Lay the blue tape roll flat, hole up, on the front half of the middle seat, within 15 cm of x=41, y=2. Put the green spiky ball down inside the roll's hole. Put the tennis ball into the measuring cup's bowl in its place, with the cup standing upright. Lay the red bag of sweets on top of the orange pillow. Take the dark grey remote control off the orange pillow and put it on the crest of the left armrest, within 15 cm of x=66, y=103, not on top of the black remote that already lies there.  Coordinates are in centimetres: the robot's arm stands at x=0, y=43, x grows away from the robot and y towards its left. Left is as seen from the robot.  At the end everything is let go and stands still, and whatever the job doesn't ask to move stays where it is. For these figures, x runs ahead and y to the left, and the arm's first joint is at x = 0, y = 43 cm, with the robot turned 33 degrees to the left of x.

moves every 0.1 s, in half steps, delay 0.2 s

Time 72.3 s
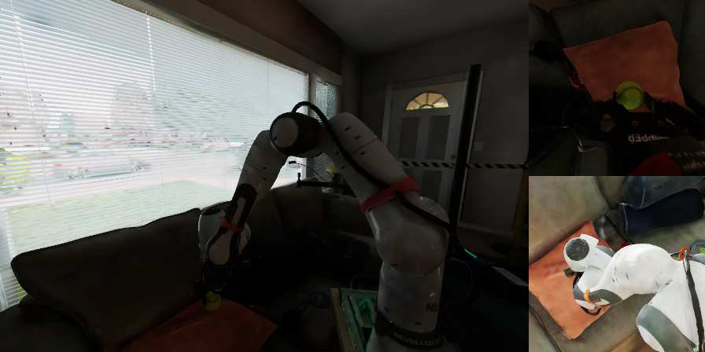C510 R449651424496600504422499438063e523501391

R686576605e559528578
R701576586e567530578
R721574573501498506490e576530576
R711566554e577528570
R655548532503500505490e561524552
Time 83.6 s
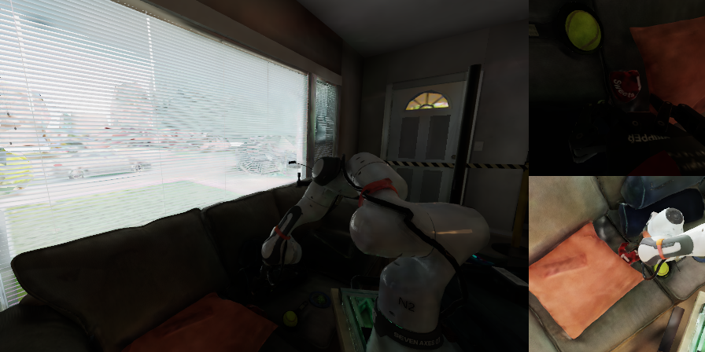C510 R489687464469594486428468439088e564537429

R470566505498506500500
R475558510500508500500
R481550512500508500500
R483544510500506500500
R485538509
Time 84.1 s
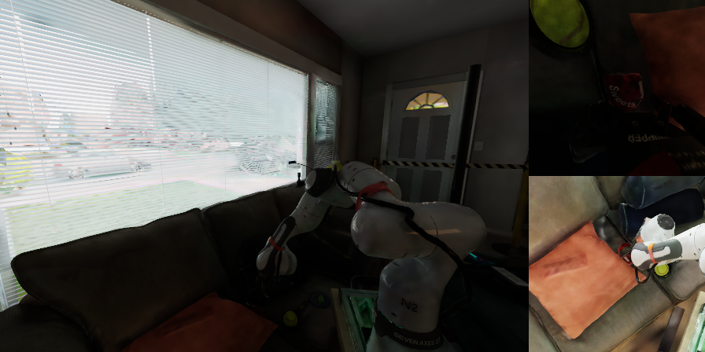C510 R484698462470594486428468439088e559546429

R485532509
R485530509
R487530509
R488530507
R490526508
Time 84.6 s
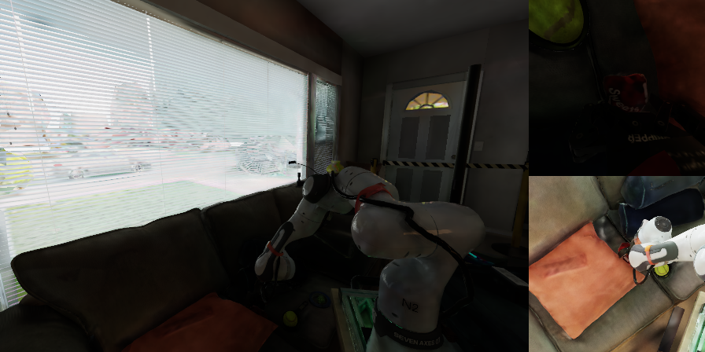C510 R482703462470594486428468439088e557551429

R492520506
R492516506
R493512504
R493510504
R495510505
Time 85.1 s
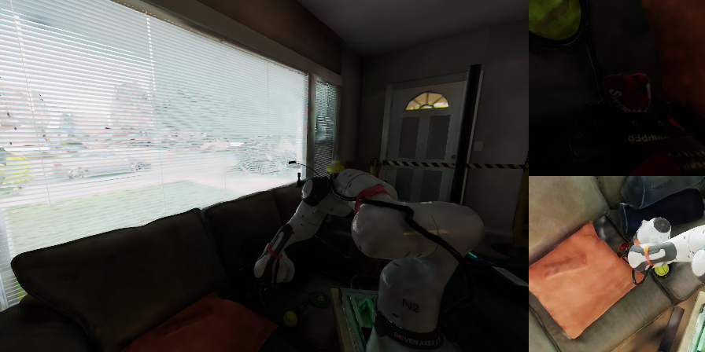C510 R482705462470594486427468439088e556554428

R495508503
R496506501
R498504501
hold
hold
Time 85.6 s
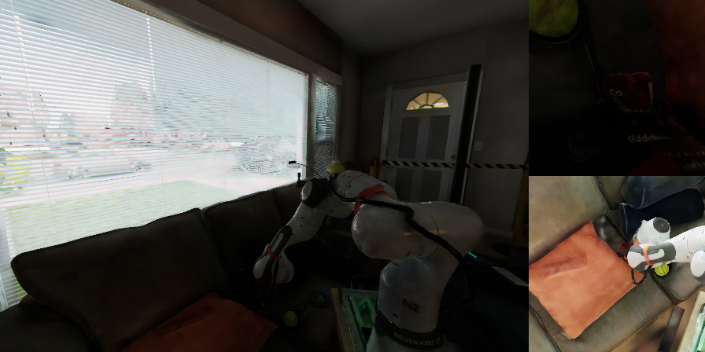C510 R481706463469594487426468440088e556555428

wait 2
R500498498
R500498498
R500498498
R500498498
R500498498
R502498499498500500460
R502498499500500500460
R502498499500500500460
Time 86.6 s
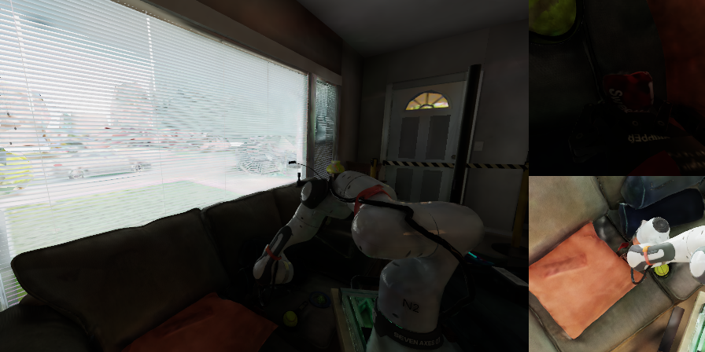C510 R481706463469594487426468441086e555556428

R502498499500500500460
R502498499500500500460
R502498499500500500460
R502498499
R502498499
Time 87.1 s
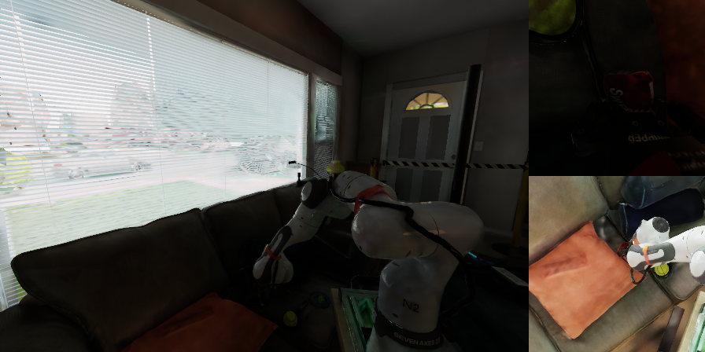C510 R481706463469594487426468441076e556554428

R502498499
R502498499
R514462503
R525428508
R525392508
R523366506
R516354496
R510350486
R507390481
R509430480
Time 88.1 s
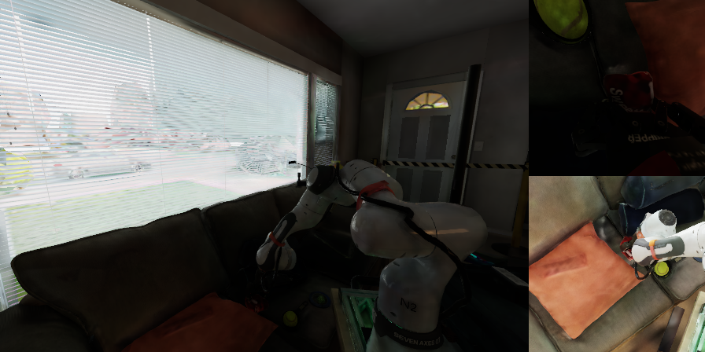C510 R483690466468594488426467441076e561542429

R511466482
R507486487
R506492493
R502492499
R501490502
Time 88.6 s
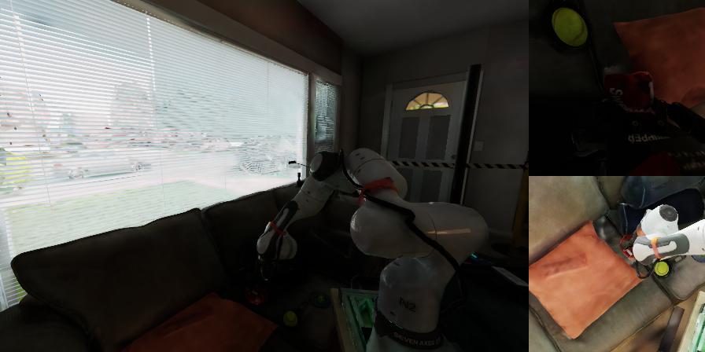C510 R483680463469594486426467441075e562531428

R499490504
R499492504
R500496502
hold
hold
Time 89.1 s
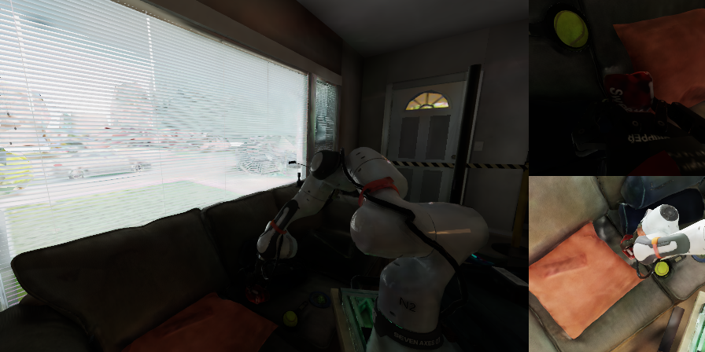C510 R484678464469594487426468441075e562530428

R498504500
R498504501
R498504501
R498504501
R500504502
R499502504
R501502504
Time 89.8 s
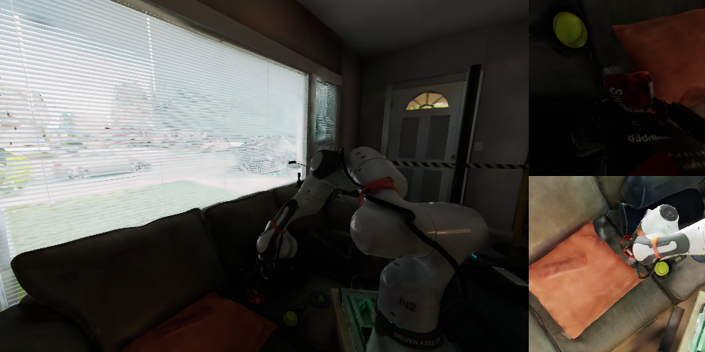C510 R484678463470594486426468441075e562530427

R499502504
R499502504
R499500504
R497500503
R477458492
R456416479
R429390452
R413378425
R419406410
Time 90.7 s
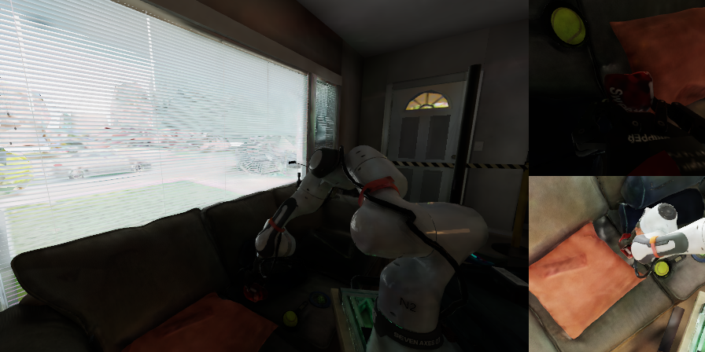C510 R480674463469594487427467440075e560527426

R433436405495504495490
R443462412495504497490
R463480433497506497490
R463488440498506500490
R457492440498506500490
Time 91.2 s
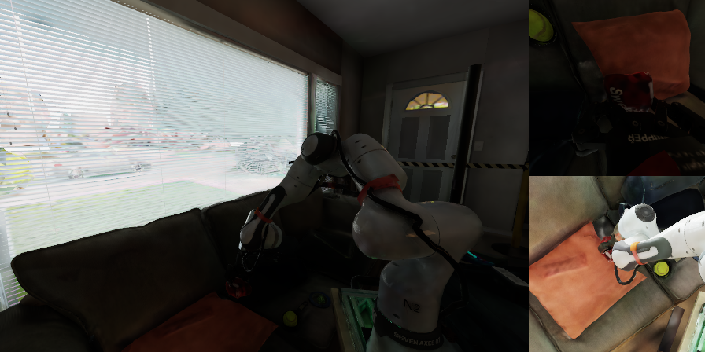C510 R463660449469594486428467439075e551516420

R450494434498506500490
R458494444500506498490
R454500443500506498490
R454504443500506498490
R454506443500506498490
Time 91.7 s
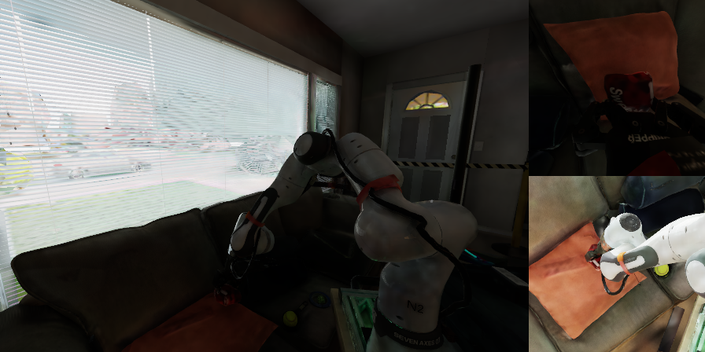C510 R453660438469594485428467439075e544515417

R460506453500506498490
R469516466500508498490
R479522478500508500490
R484528488498508500490
R486530490498506500490
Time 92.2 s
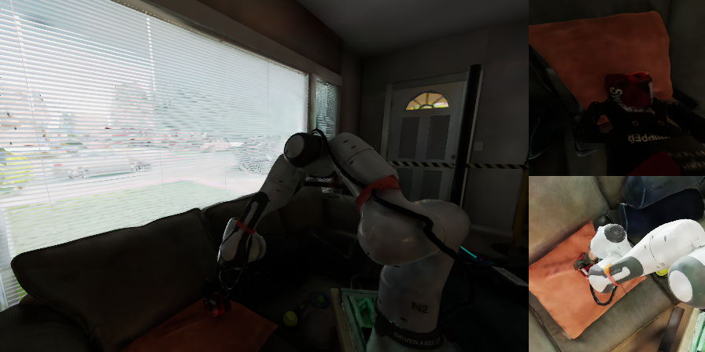C510 R445661428470594486428468439075e536516413

R485530492498506501490
R483530492498506501490
R482530491498506501490
R482530491498506501490
R482530491498508501490
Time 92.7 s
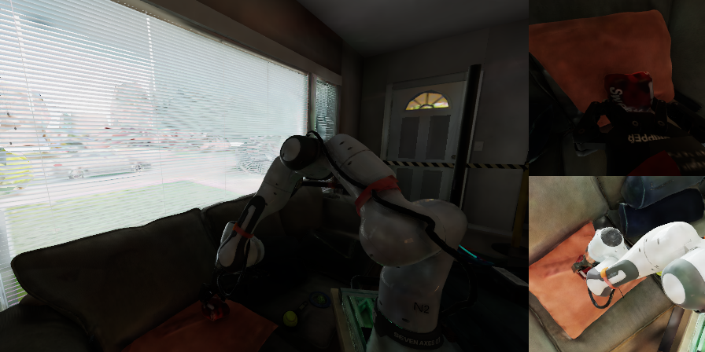C510 R444664427470595487428469438075e533517412

R483524492498508501490
R487520495498506501490
R488516497498506501490
R490514500498506501490
R492512500498506501490
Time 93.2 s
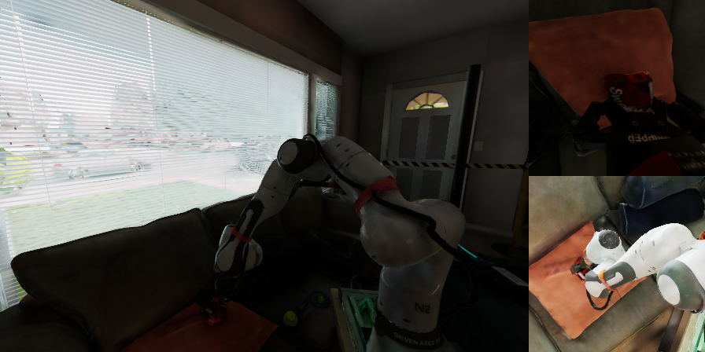C510 R443667425470595487428469438074e531520412

R492512498498506501490
R495512497498506501490
R495508497
R497504497
R497502497
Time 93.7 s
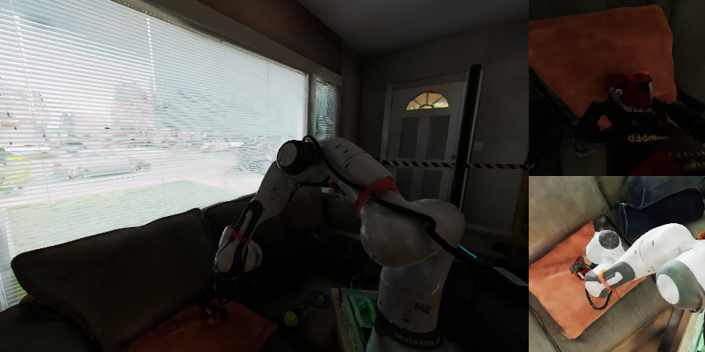C510 R442668426470594487426468441074e531521412

hold
hold
hold
hold
R500502498500498500514
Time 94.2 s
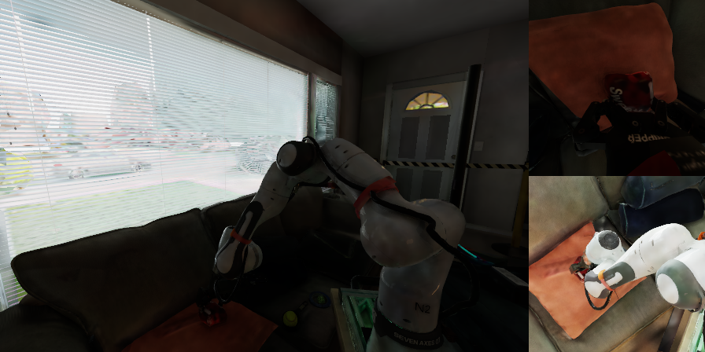C510 R442668426469594487426468441074e530521412

R500502498498498500514
R500502498498500500514
R500500498498500500507
R501496502
R503492505
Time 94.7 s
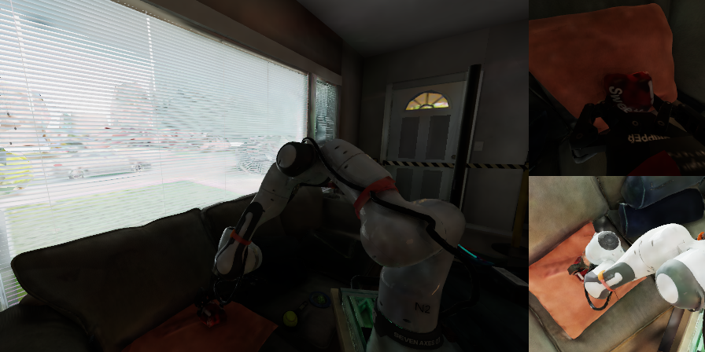C510 R441669425469594486426467441088e530522413

R503492505
R505494503
R506494501
R506496499
R505496497
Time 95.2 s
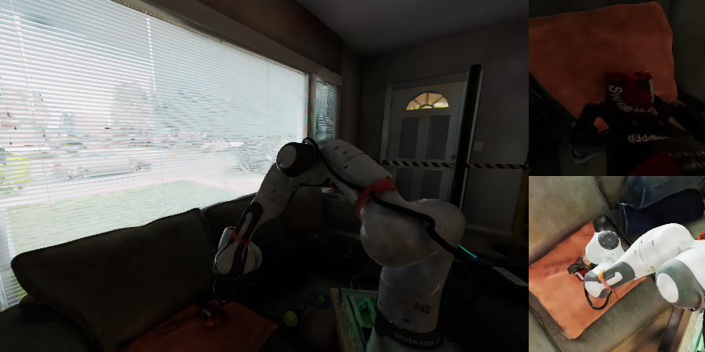C510 R441669426469594487426467442088e531522413

R520456501
R533414506
R552378505
R570356501
R584350486
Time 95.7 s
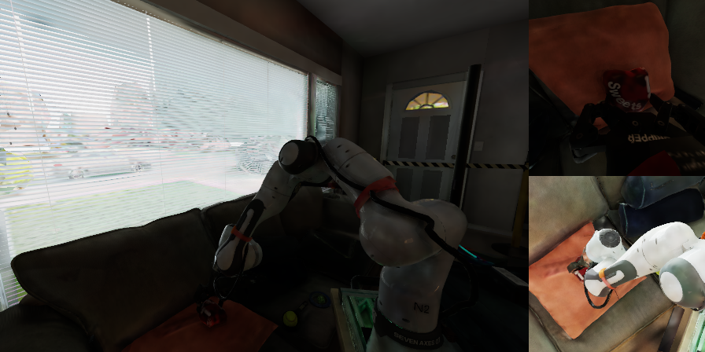C510 R441664426468594486426466442088e533519413

R591354473503496497500
R575398471503496495500
R558440475501498494500
R538474480
R520490486
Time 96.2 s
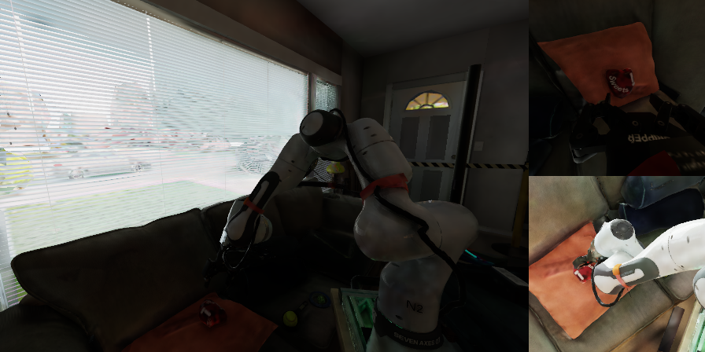C510 R450641426468594486426466442088e547500409

R511496490
R507494496
R506492499
R504492501
R502494500
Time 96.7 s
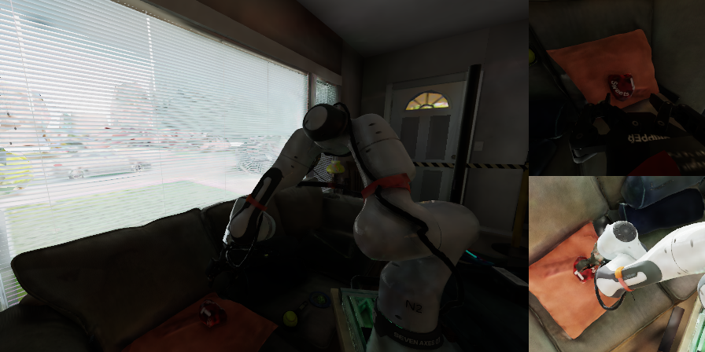C510 R454639424469594485426467442088e548497407

hold
hold
hold
hold
hold
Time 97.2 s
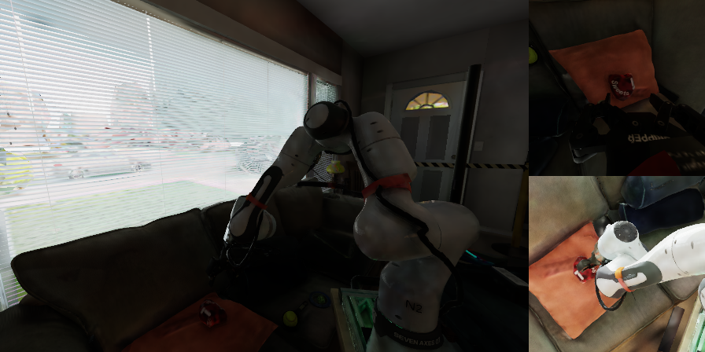C510 R454638424469594486426467441088e549496406

hold
hold
hold
hold
hold
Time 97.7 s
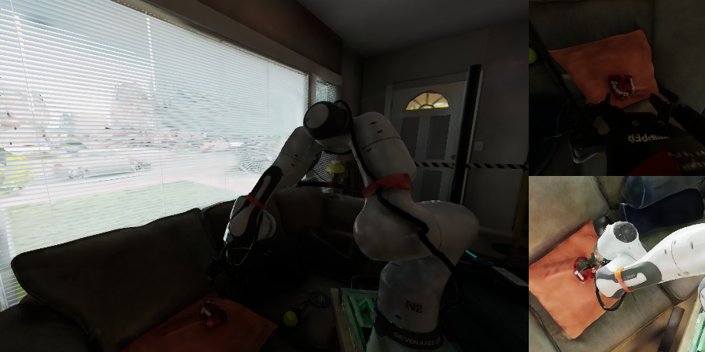C510 R454638424469594486426467441088e548495406

hold
hold
hold
hold
hold
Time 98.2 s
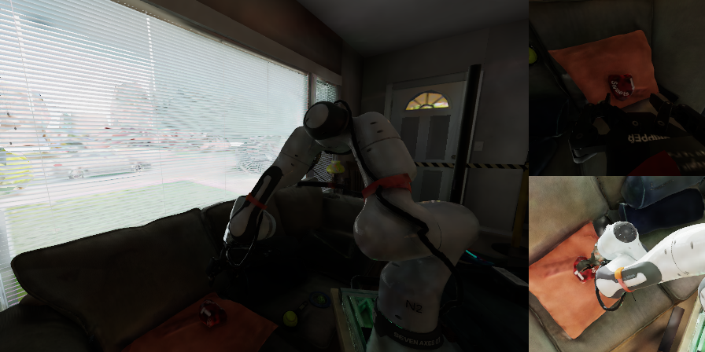C510 R454638424469594486426467441088e548495406

hold
hold
hold
R496500501
R498500501
done
